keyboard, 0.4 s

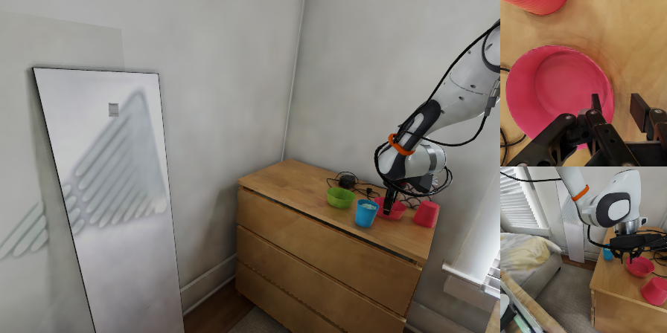R 563 467 844, 15 97 17, -58 22 -78, 36. Camera 516, 2 36 93, 100 -7 0

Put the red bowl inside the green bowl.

> a1
